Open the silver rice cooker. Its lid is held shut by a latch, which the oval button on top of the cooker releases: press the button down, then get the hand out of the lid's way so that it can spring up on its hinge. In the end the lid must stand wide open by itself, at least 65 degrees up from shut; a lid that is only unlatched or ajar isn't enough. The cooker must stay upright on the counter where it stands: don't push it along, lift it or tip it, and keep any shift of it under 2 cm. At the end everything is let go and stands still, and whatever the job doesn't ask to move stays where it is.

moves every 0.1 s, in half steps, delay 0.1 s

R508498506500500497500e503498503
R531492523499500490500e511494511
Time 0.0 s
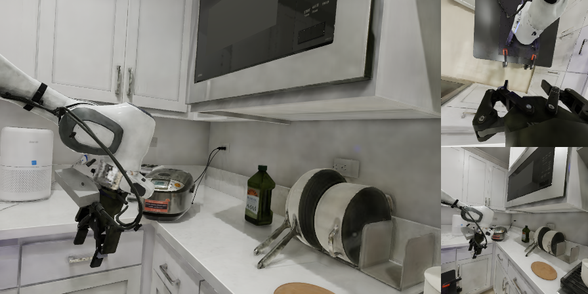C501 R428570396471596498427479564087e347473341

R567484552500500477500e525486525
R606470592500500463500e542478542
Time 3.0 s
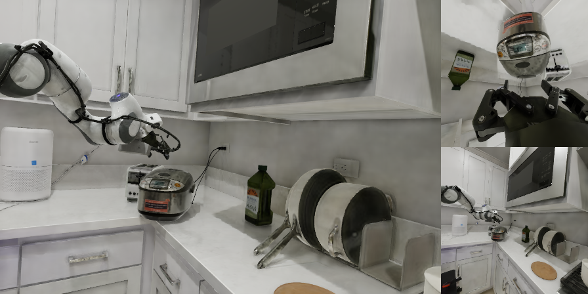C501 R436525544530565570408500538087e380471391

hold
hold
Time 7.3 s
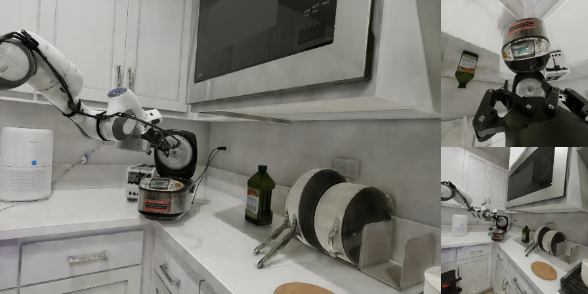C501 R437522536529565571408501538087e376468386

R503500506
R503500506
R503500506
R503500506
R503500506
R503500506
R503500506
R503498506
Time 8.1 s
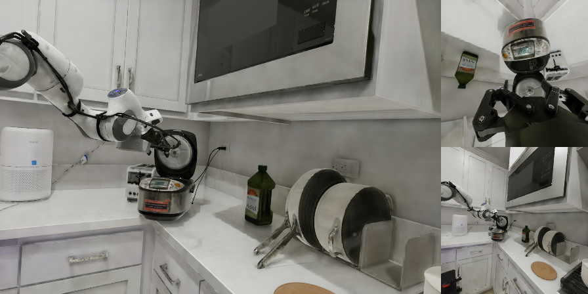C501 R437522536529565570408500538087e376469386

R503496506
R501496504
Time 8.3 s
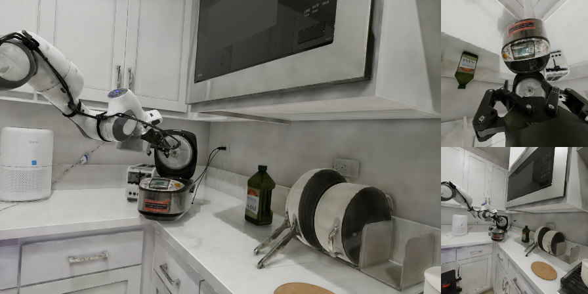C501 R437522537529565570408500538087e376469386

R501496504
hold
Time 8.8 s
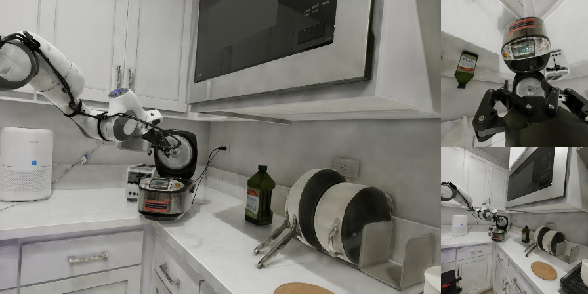C501 R438522537529564571408500538087e376469386

done
